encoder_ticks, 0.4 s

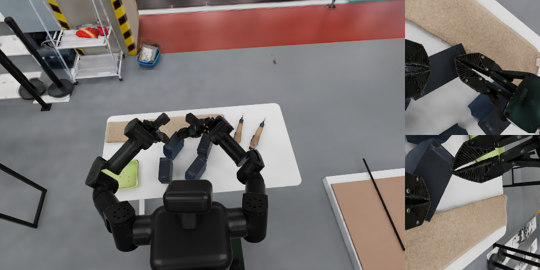R joints -57 -14 54 -59 -18 22 53, 589 75 123, 14 79 -60, 99 -17 1, 0. L joints -59 35 -51 -99 13 75 -54, 544 127 156, 22 -39 -89, -88 -48 -1, 2. Camera -157 -48 1408, 50 -2 -87, -6 -100 -2
1396,1889,2662,1382,1845,2299,2646,0,1376,2448,1462,920,2192,2902,1432,2

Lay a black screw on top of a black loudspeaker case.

1396,1889,2664,1385,1846,2300,2648,0,1377,2401,1464,959,2185,2907,1457,0
